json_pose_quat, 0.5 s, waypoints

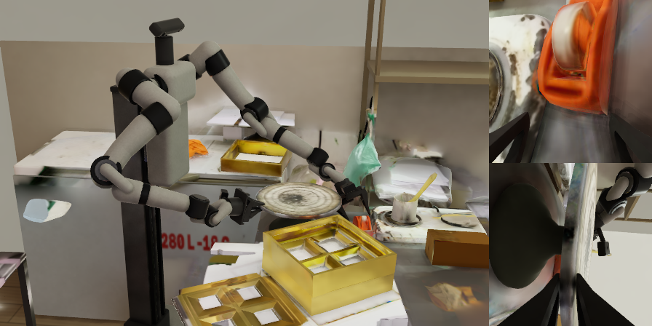R 359 -80 115, 56 80 -23, 14 18 97, 14. L 645 119 37, 57 -39 -72, -80 -46 -39, 71. Camera 904 -1637 865, -34 88 -34, 93 36 0
{"right": {"position": [0.359, -0.080, 0.115], "rotation": [0.184, 0.240, 0.746, 0.593], "gripper": 0.014}, "left": {"position": [0.645, 0.119, 0.037], "rotation": [0.002, 0.767, -0.521, 0.375], "gripper": 0.071}}

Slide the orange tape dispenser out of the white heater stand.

{"right": {"rotation": [0.185, 0.240, 0.746, 0.594], "gripper": 0.000}, "left": {"position": [0.647, 0.105, 0.037], "rotation": [0.006, 0.767, -0.522, 0.372], "gripper": 0.072}}
